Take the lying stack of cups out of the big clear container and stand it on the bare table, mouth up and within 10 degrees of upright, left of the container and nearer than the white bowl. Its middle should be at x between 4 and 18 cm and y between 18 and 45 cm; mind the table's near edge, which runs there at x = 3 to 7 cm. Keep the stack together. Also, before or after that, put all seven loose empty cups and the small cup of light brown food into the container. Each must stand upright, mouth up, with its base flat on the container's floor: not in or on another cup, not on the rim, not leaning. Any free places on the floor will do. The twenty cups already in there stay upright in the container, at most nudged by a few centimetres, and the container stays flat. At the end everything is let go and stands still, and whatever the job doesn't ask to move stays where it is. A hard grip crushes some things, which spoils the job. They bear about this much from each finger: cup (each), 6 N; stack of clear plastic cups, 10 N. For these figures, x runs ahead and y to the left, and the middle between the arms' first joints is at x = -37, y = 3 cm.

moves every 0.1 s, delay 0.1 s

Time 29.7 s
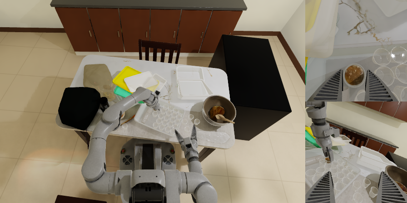C559 R559776369494538592593469519119e555747203 L513824426519593532588499452059e450709354

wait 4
L500492500
L500483500
L496468494498499502500
L489460488497498503500
L475470475493497507494
L461486462489496511494e496486500
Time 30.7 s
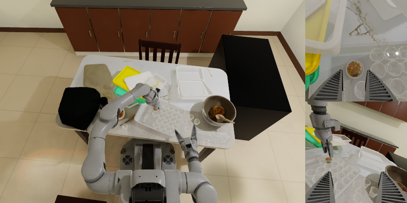C559 R559776369494538592593469519119e555747203 L512813423516594530588500453059e447705355

L463496463489496510500
L467497471492496509500
L476499479495498506500
L484499485498499503500
L492498494e493489499
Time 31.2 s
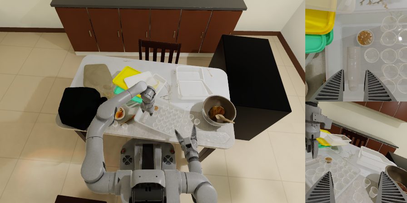C559 R559776369494538592593469519119e555747203 L496810405499599514591507458053e445700355

L498496501
L502496502
L502498500
L502499500
L502499500
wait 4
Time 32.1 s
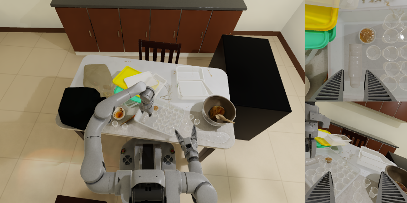C559 R559776369494538592593469519119e555747203 L494809405499599514591507459053e443698354

L501506501
L501513502
L499521502
L500526502499499500500e515504499
L500525501e517501499
L501516506
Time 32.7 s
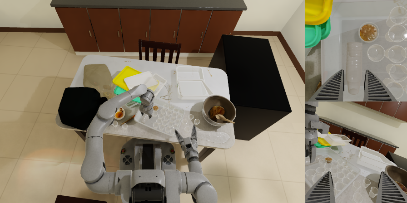C559 R559776369494538592593469519119e555747203 L495819405499599513591506460053e447701355

L501512505
L499513501
L498510499
L498507499e507496499
L498504500e507494499
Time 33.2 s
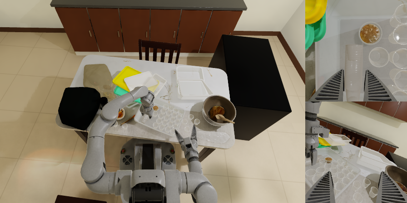C559 R559776369494538592593469519119e555747203 L495824406499599513592506460053e450702354

L502497504
L501499501501501500487
L499500500500500500487
L498500501500500501494
L498500501
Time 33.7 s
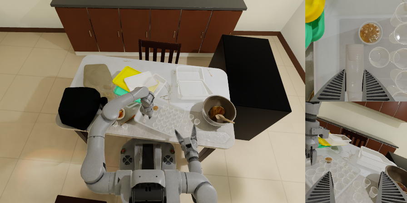C559 R559776369494538592593469519119e555747203 L495824407499599514592506460042e452701354

L499501498
L498501499
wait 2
L500492500
L502483501
L505467503
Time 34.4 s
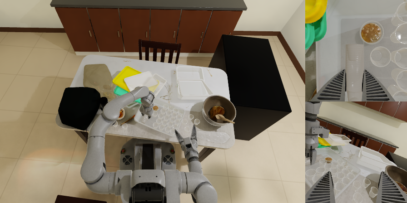C559 R559776369494538592593469519119e555747203 L494824407498599514591507460042e453701354

L507457505
L506459506
L505466505e507474494
L504481503e506482496
L505488505
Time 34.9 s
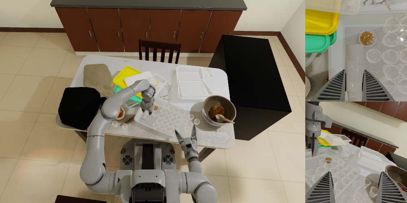C559 R559776369494538592593469519119e555747203 L496808408498599513591507460042e454692353

L504496501
L504498499
L504498499
L504498500
L502498501
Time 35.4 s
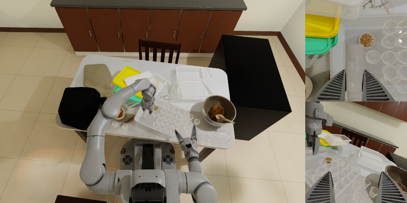C559 R559776369494538592593469519119e555747203 L496806408498599514591508460042e455690352

hold
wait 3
L500492501503500497500
L499483502505499494500
L488477506508498491500
L479477509511497490500
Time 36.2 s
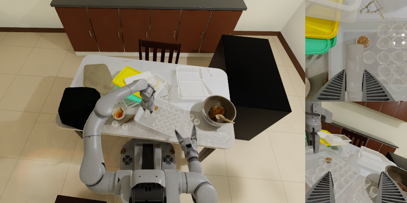C559 R559776369494538592593469519119e555747203 L498803407503599516591504460042e447686352

L471482508513496488500e420481481
L467487506514496486500e417492473
L462490505517496484500
L459495504518495483500
L455498501520494482500
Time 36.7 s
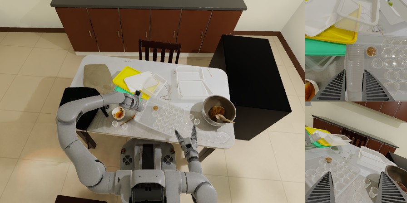C559 R559776369494538592593469519119e555747203 L482797410525587543592492462042e405683339

L454499499522493482500
L454500495522492483500
L453501494522492485500
L461502494518492489500
L468503493513493493500
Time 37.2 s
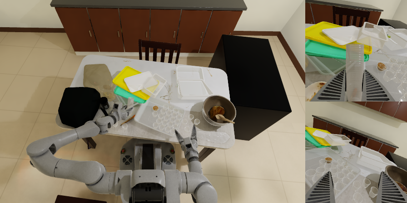C559 R559776369494538592593469519119e555747203 L462798410539554575592483465042e375702309

L473501493513494495500
L471484505518494496500
L464478506523492496500e503516506
L457491494523491497500
L453501482523489499500
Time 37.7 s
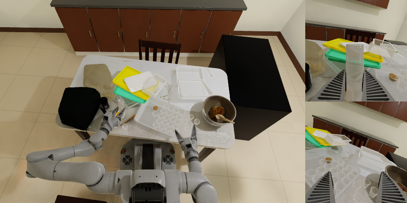C559 R559776369494538592593469519119e555747203 L448799408533530589594484470042e373709303

L453507475522488500500
L460514471516490501500
L464519470510492502500
L468514476508493502500e497534473
L469518475505494502500
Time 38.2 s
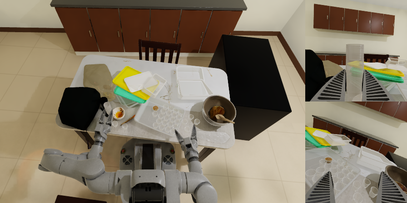C559 R559776369494538592593469519119e555747203 L426795404514490598599496485042e380730312

L461531467499496502500
L455537463496498501500
L467535477
L480541486e514538490
L494538492e513537485
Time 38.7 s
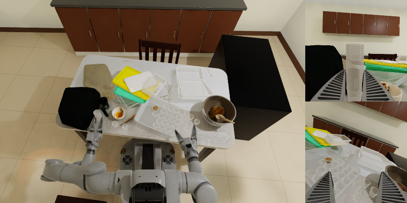C559 R559776369494538592593469519119e555747203 L408806395509486599600499491042e380741302

L500540486
L503525488
L503511492
L502502497
hold
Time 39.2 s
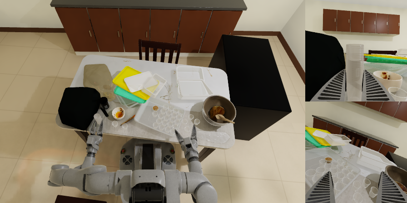C559 R559776369494538592593469519119e555747203 L406816392509488599600498491042e383751298

hold
hold
hold
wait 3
L500505500
L499510501
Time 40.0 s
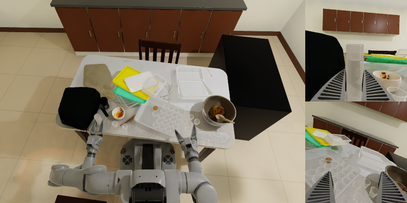C559 R559776369494538592593469519119e555747203 L407816392510488599599498490042e384751298

L499514499
L500515496
L500511497
L500509497
L500505499500500500535
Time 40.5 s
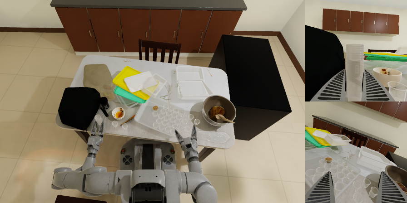C559 R559776369494538592593469519119e555747203 L407820392510488599599498490042e386755296

L499503499500500500535
L499503499500500500520
hold
L499502499
hold
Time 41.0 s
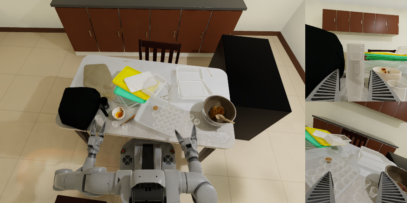C559 R559776369494538592593469519119e555747203 L407821392510487599599498490075e386757294

hold
hold
hold
hold
hold
R505507504496497499460 L499499493
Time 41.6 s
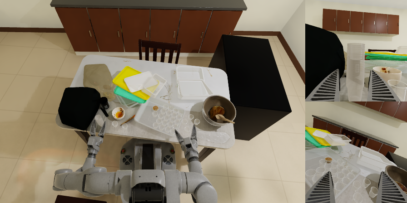C559 R559776369494538592593469519119e555747203 L407822392510487599599498490075e386757294

R511515508491495498460 L499498485
R515517513485491498460 L499498471
R516518516482488497479 L497498462
R515514519480487496489 L496501457
R515513520479487496500 L497504455497500500500
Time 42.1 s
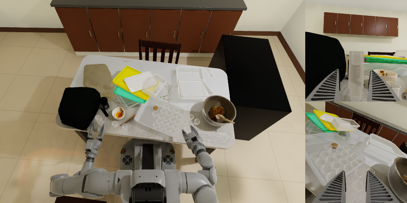C559 R565787372483561578588473540053e573766225 L405817383509485598599498490075e383755286

R516509519482488496500 L498505463497500500500
R517507517485489495500 L500506471
R516512514483488495500 L501505484
R517516513480488495500 L502505492
R518521513479488494500 L501502498
